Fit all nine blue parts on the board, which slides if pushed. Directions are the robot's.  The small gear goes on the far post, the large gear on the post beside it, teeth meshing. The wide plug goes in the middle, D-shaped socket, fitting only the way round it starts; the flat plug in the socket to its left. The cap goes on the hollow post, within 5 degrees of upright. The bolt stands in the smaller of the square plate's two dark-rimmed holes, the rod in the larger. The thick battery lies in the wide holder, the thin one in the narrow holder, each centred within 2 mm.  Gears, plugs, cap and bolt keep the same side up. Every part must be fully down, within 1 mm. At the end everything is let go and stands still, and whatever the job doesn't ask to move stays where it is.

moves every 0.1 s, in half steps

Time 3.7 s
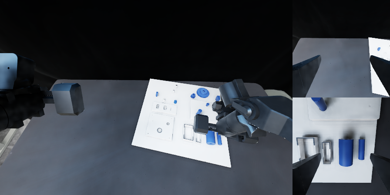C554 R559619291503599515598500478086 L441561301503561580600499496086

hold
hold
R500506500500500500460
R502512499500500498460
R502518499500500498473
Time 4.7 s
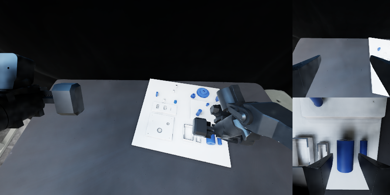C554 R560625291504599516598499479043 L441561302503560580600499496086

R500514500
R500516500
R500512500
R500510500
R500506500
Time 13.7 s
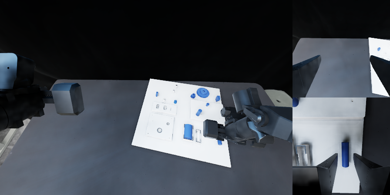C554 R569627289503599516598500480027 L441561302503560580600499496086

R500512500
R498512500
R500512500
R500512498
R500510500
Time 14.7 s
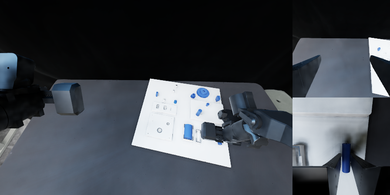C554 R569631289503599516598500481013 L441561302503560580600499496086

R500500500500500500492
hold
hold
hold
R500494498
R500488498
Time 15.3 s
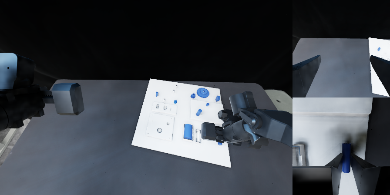C554 R569630289503599515598500481011 L441561302503560580600499496086

R491480502
R481474504
R470470503
R466468506
R478478505
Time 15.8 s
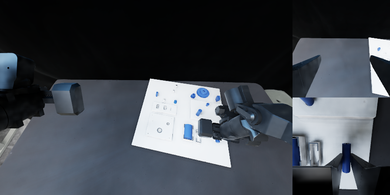C554 R563624290503599515598500481011 L441561302503560580600499496086

R494492501
hold
hold
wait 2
R481502504
R440508512500504502500
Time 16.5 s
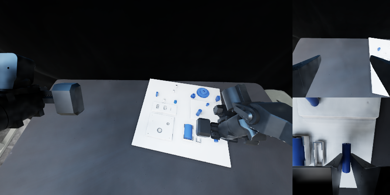C554 R560624290503599515598500481011 L441561302503560580600499496086

R406514515
R418514509500504500500
R460506505
R493502503
hold
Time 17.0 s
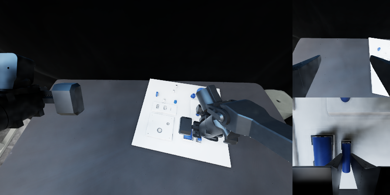C554 R548626292504599515598499478011 L441561302503560580600499496086

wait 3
R500504500
R499508498
R499508498
R500506500
R500508500
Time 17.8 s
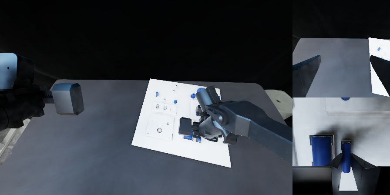C554 R548627292504599515598499479011 L441561302503560580600499496086

R500508498
R500508500
R500508500
R500506498
R500506498
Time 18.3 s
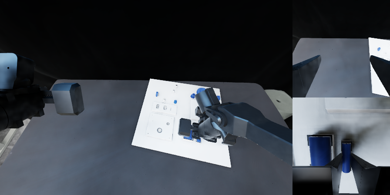C554 R548629292504599515598499479011 L441561302503560580600499496086

R500508500
R500500500
R500500500
hold
hold
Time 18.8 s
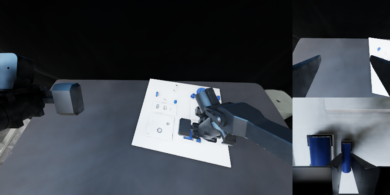C554 R548629292504599515598499479011 L441561302503560580600499496086

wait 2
R500500500502500500513
R500498502502500500513
R500494500500500500510
R499490498
R500482498
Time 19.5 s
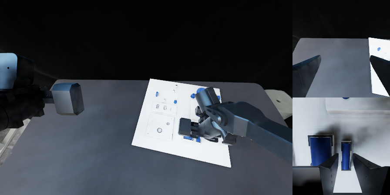C554 R548628292504599515598499479024 L441561302503560580600499496086

R500474500
R500474500
R500478500
R502478509502500500505
R504472517504500501505
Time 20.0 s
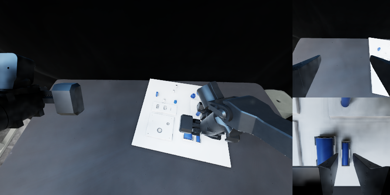C554 R548622293504599516598499478027 L441561302503560580600499496086

R506468526
R507466532504500499500
R508480520
R504492507
hold
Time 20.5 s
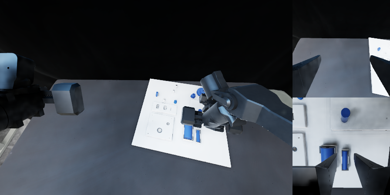C554 R549617298504598518598500478029 L441561302503560580600499496086

hold
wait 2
R503500521
R513498575506500499500
R528496618513500497500
R528500601511500496500
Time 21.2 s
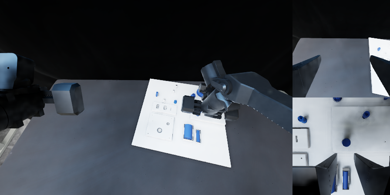C554 R552617313505597523598500478029 L441561302503560580600499496086

R515500549
R502500511
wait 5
R500504500
R502512499
R500514500
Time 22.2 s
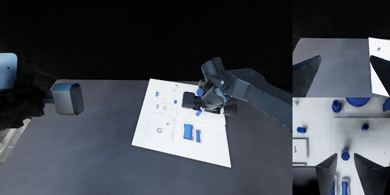C554 R553619317506597524598499479029 L441561302503560580600499496086

R500516500
R500516500
R500518500
R500516500
R500516500
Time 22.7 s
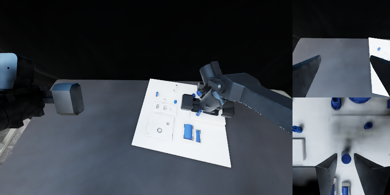C554 R553623317506597524598499479029 L441561302503560580600499496086

R500512500
R500512498
R500508500
R502506500
R500500500500500500480
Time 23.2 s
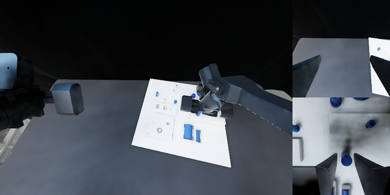C554 R553625317506597524598499479023 L441561302503560580600499496086

R500500500500500500480
R498500500500500500491
hold
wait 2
R502494500500500500505
R502488500
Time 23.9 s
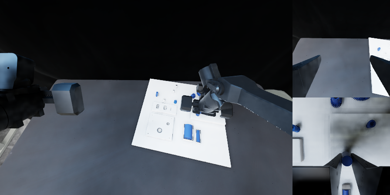C554 R553625317506597524598500479013 L441561302503560580600499496086

R500480500
R500476500
R502472500
R498470500
R487470495
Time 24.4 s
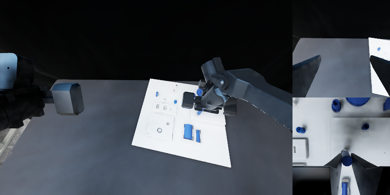C554 R553618317506597524598499479013 L441561302503560580600499496086

R478470491
R483482494
R492494498
hold
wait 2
R480502497
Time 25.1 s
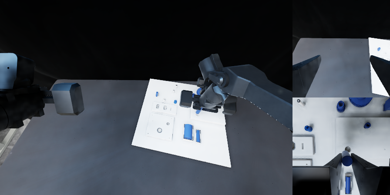C554 R550615316506597524598499479013 L441561302503560580600499496086

R428510485498500501500
R366518466
R330524444
R328526429500500502500
R355522427
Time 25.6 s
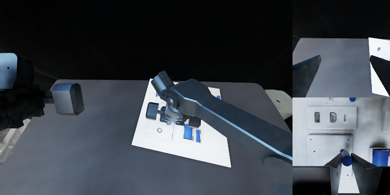C554 R516620303506597523598499479013 L441561302503560580600499496086

R410514448
R464504477
R495500497
hold
hold
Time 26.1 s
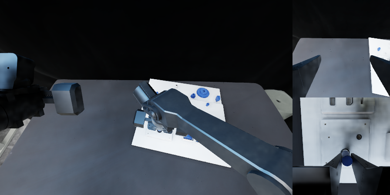C554 R508621299506597523598499478013 L441561302503560580600499496086

hold
R500502500
R500508500
R500508498
R500508498
R500510500
R500506500
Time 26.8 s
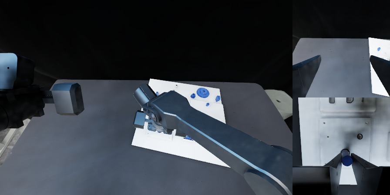C554 R508623299506597523598499478013 L441561302503560580600499496086

R500506498
R500508500
R500508498
R500506500
R500508500
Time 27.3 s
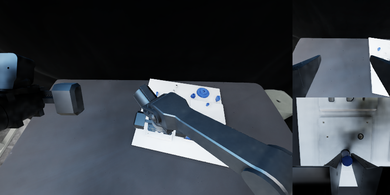C554 R508624299506597523598499478013 L441561302503560580600499496086

R498506500
R500508498
R500506500
R500506500
R500500500
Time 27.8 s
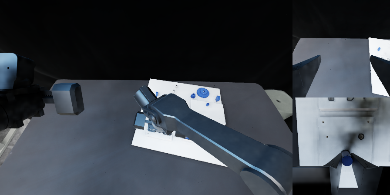C554 R508625299506597524598499478013 L441561302503560580600499496086

R500500500
hold
hold
hold
R500500500500500500514
R500500500500500500513
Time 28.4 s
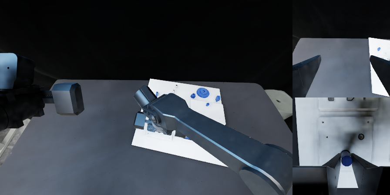C554 R508625299506597524598499478023 L441561302503560580600499496086

R499496498500500500509
R499488498
R500480500
R501474502
R501472502
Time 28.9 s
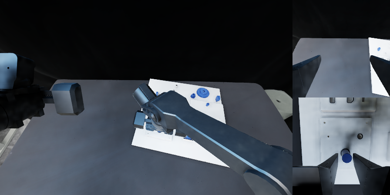C554 R508622299506597523598499479025 L441561302503560580600499496086

R500476500
R509474504
R517472508
R527468515
R533466516
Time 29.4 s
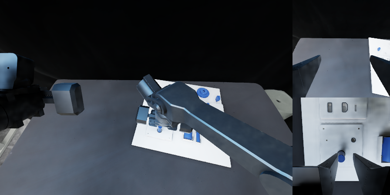C554 R512615301506597523598499478025 L441561302503560580600499496086

R522478511
R505490503
hold
hold
hold
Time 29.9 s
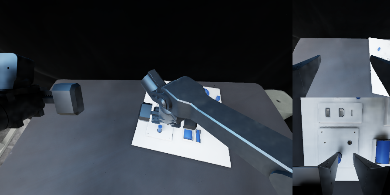C554 R513613301506597523598499479025 L441561302503560580600499496086

hold
R512502511
R544508539
R590518571
R630524592
R662528596
